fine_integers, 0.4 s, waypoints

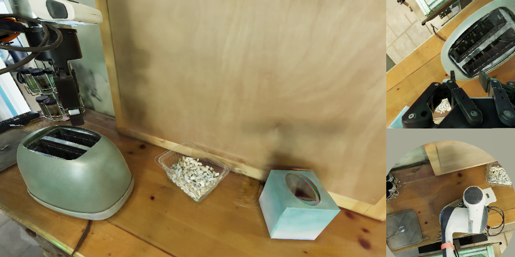R 349 -160 258, -12 -11 -99, 52 84 -16, 48. Camera 163 -522 466, 75 35 -56, 45 -89 5
34918,-16023,25784,-8346,-29311,2188,4768

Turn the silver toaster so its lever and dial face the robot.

34092,-11632,26070,-16564,-26286,610,3147
